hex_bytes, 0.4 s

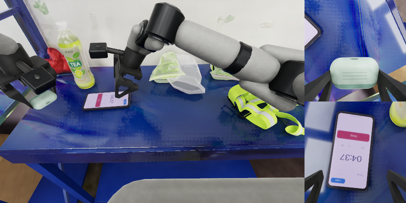R -117 295 374, -54 84 -5, -20 -7 98, 89. L -300 266 289, 0 100 -1, -57 -1 -82, 60. Base. Camera 356, -2 71 71, 100 3 0

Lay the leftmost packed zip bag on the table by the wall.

7A986A6F882370E5BB000800800800800800800CB1800800800
